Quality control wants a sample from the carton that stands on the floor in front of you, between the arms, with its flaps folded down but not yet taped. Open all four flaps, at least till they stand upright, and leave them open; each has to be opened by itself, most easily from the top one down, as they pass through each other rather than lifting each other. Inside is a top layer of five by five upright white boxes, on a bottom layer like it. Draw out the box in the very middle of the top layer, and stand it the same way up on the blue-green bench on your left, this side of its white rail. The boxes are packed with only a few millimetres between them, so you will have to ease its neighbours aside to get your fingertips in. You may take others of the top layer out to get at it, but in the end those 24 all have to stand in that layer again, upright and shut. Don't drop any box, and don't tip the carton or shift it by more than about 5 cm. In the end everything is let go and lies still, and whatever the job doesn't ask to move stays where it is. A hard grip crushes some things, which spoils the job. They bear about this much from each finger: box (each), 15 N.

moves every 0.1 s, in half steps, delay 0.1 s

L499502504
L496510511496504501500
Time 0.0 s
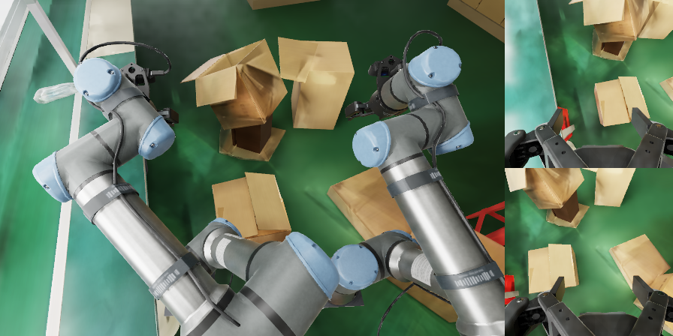C555 R582642395499588547600499506088 L430641386498587549600500504088

L491522526492508499500
L488536542487512500500
L486548559485516501500
L489566575482520502500
L497584588478524503500
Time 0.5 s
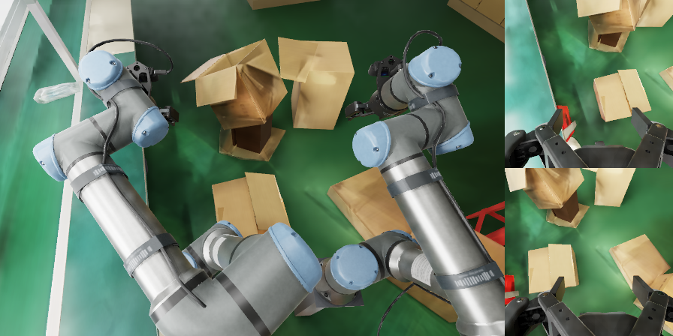C555 R582642395499588547600499506088 L428649395502591541600500496088

L508604600475528504500
L522624609473532505500
L539646615472534507500
L559668617471538511500
L580690612470540515500
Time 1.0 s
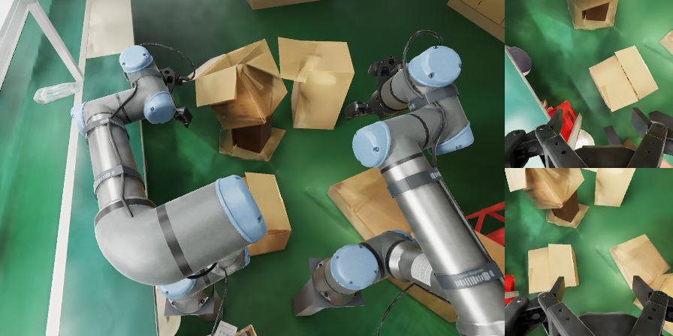C555 R582642395499588547600499506088 L433677419505598520596501472088

L601710600469542517500
L621726584469544517500
L637740564470546519500
L648748538471546522500
L653754510473546524500
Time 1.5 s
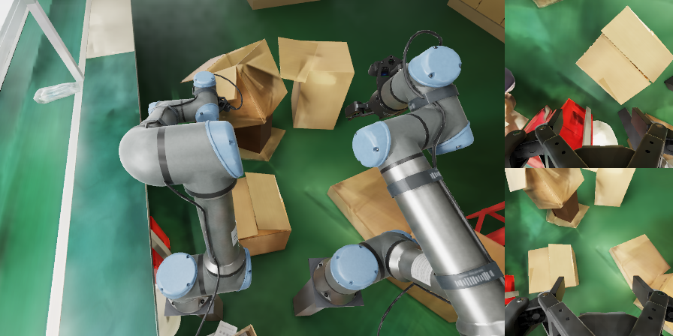C555 R582642395499588547600499506088 L459727438494600496580502440088

L652754482475546523500
L646750457479546525500
L633738433481544525500
L618724415483542526500
L598708405486540523500
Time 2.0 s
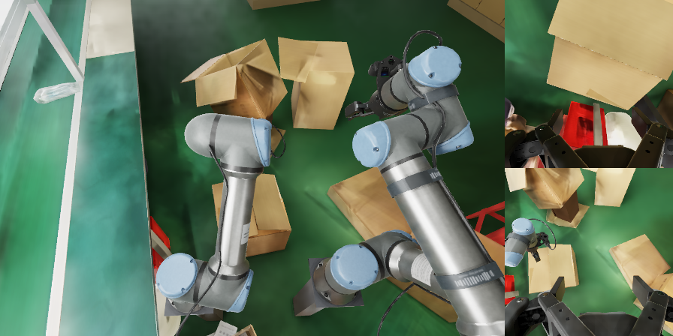C555 R582642395499588547600499506088 L492784431471594484553502415088

L579686400488536521500
L561662401489532520500
L544634409490528516500
L530608424494524513500
L517578443497518509500
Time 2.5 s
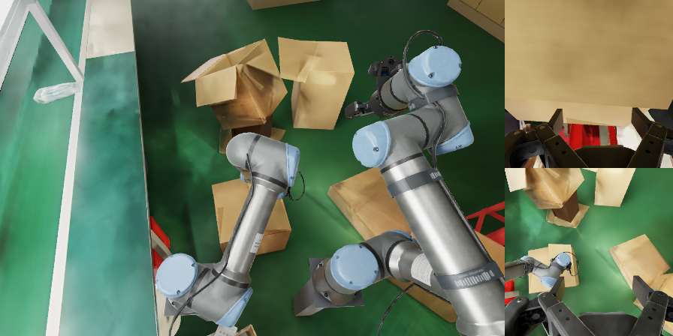C555 R582642395499588547600499506088 L507823409452587486528500404088

L512548464498510506500
L505520485
L501506498
L500502500
hold
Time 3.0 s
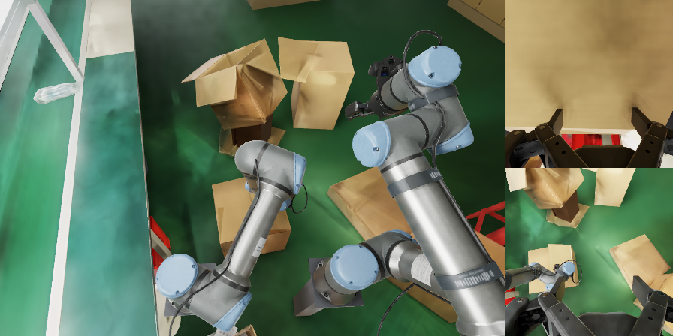C555 R582642395499588547600499506088 L509831402449585488522500402088

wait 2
L497492503502500494460
L492484506502500488460
L483466511507500475460
L480456516508500463460
L474454521510500457460
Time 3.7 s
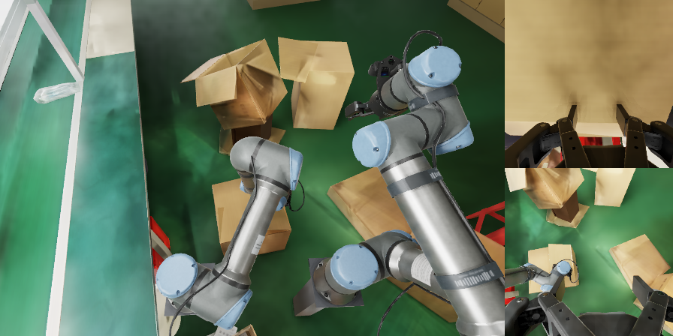C555 R582642395499588547600499506088 L507828403458590490522500402049

L473460524510500457460
L473474523508500463472
L474484521507502467487
L477492518506502470500
L477492518508500471500
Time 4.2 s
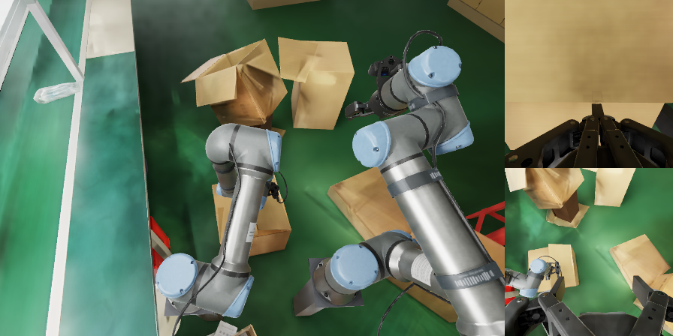C555 R582642395499588547600499506088 L501821408487599496522499402001

L477492518508500471500
L475492519508500471500
L475496519506500470500
L475500517506500470500
L478504514505500472500
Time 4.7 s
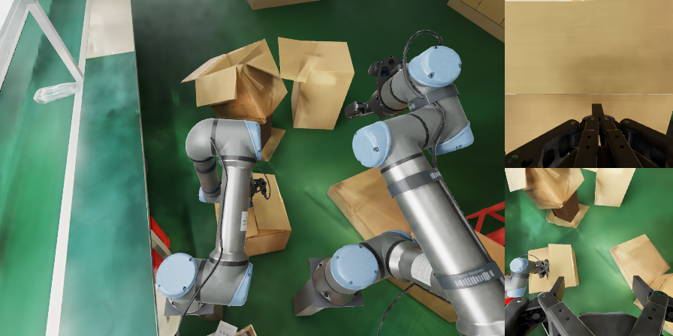C555 R582642395499588547600499506088 L496820412511599502522500402001

L487502508504500482500
L489506507503500486500
L487508506503502484500
L485512507504500482500
L487510506504500482500
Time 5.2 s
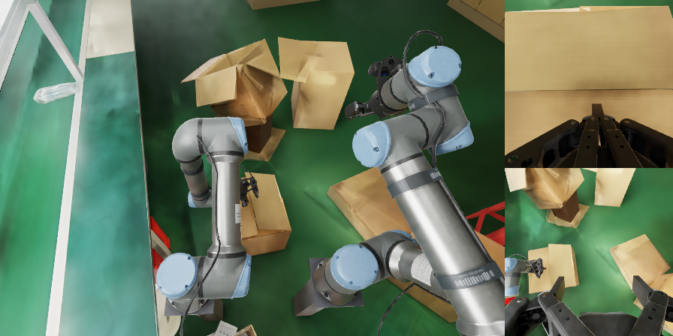C555 R582642395499588547600499506088 L492821414527596505521500402001

L489510507503500486500
L492504506503500491500
L494504504503500492500
L494504504503500491500
L492508504502500488500
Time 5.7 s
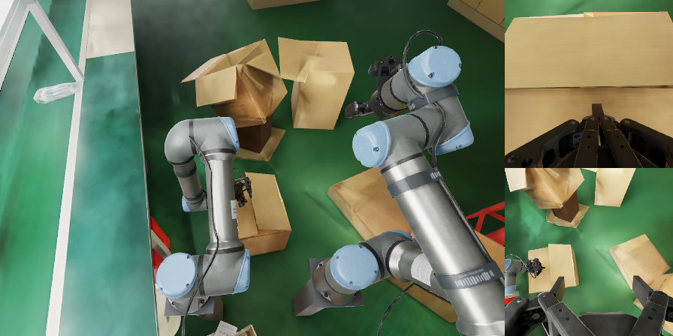C555 R582642395499588547600499506088 L490823416536593508521500402001

L492506506501500490500
L492506504501500492500
L494504504503500492500
L495504502503500492500
L494504504502500494500
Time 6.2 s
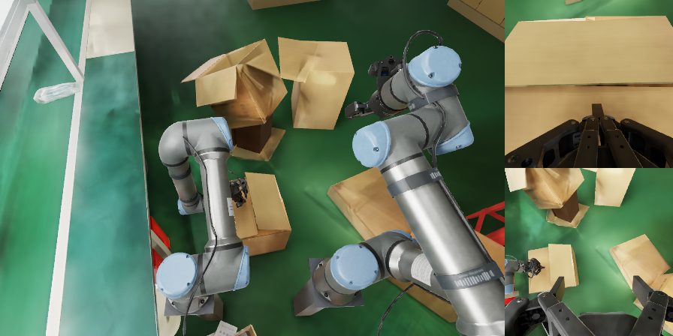C555 R582642395499588547600499506088 L489824417543590509521500402001

L495504502500500494500
L497504503
L497502501500500494500
L497502501
L496502501
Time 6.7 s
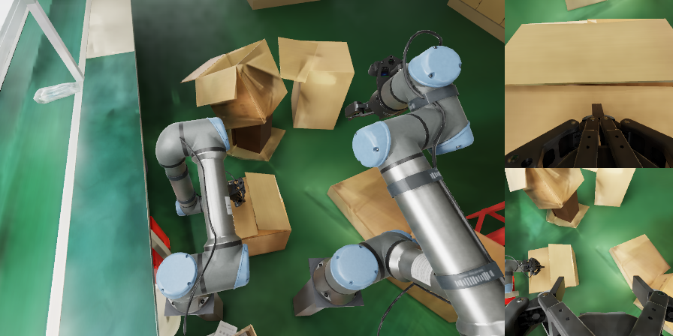C555 R582642395499588547600499506088 L488825417546588510521500402001

L497502501501500496500
L495504502
L497504503502500494500
L497504503
L497502501502500494500
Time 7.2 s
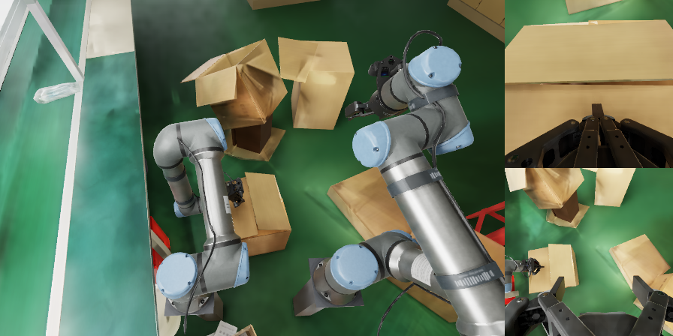C555 R582642395499588547600499506088 L487825418549586511521500402001

L496502501502500494500
L495502502
hold
hold
hold
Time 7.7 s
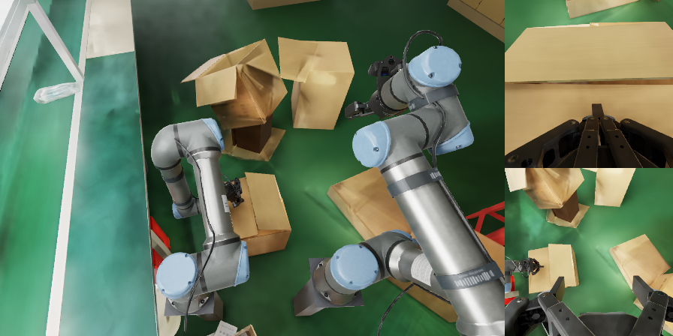C555 R582642395499588547600499506088 L487826418552585512521500402001

hold
L509508499
L519516500
L523520501
L520520503
L520522503
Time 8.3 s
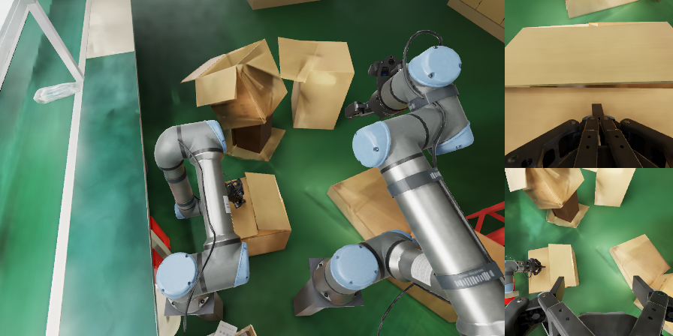C555 R582642395499588547600499506088 L489829418552585511521500402001

L518518504
L521514505
L523512506
L520508505
L518504504
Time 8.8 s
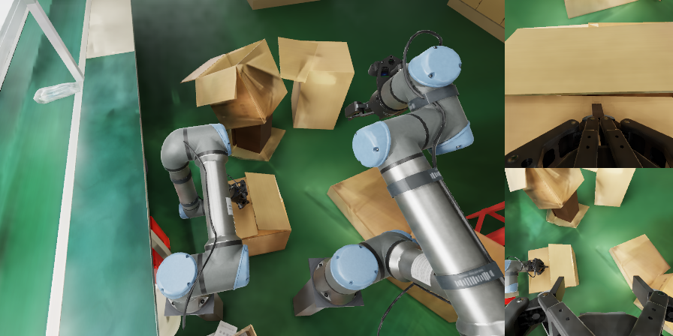C555 R582642395499588547600499506088 L494832419552585511521500402001

L521500505
L529494508500500494500
L530486506502500488500
L533474507505500480500
L535468508506500477500
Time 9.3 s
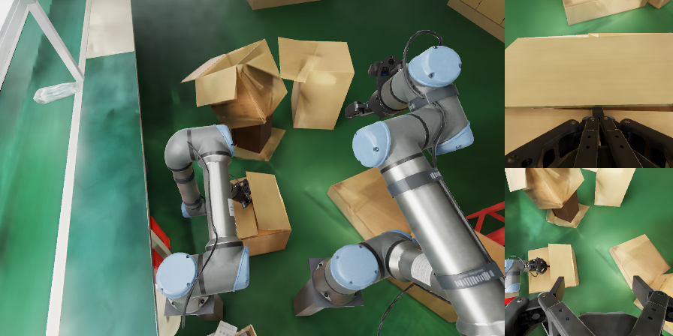C555 R582642395499588547600499506088 L500831420556582512521500402001

L543458510504500482500
L549452510501500492500
L561448514
L566448518
L574448519
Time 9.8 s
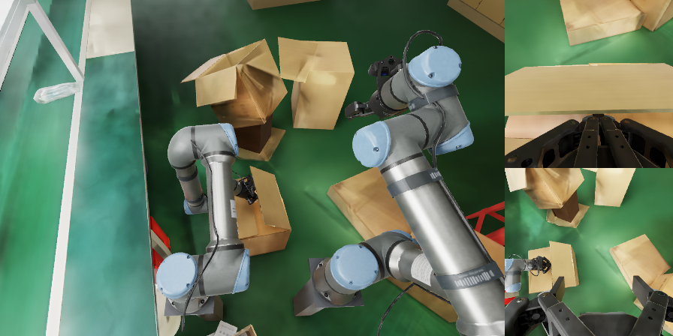C555 R582642395499588547600499506088 L511822423563577513521499402001

L579446523
L500500500
L500500500
L458520486
L501496498
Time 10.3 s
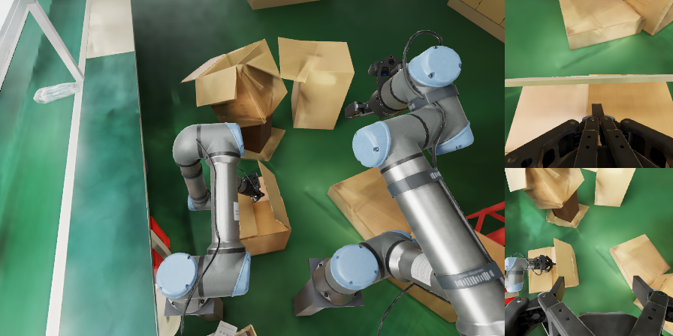C555 R582642395499588547600499506088 L515818423563577513521499402001

hold
hold
L514470509
L528442518
L552432522
L565444520
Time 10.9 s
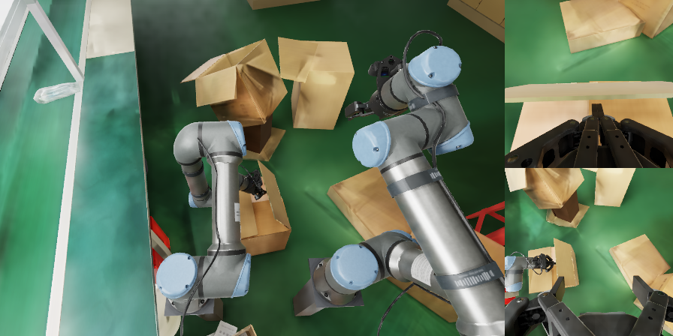C555 R582642395499588547600499506088 L518812425563577513521499402001

L559466514
L543478510
L531488508
L531488508
L531488508
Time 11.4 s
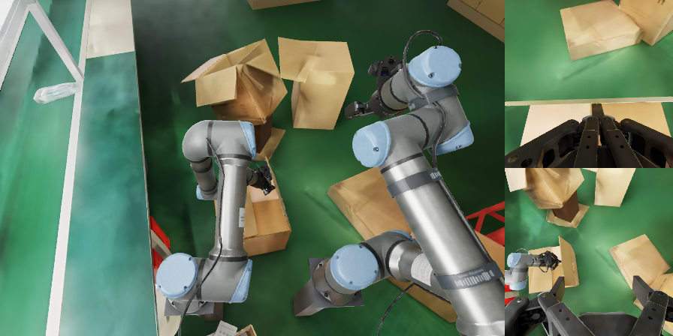C555 R582642395499588547600499506088 L529805427563577513521499402001

L531488508
L526490509
L526492509
L529494508
L533496507
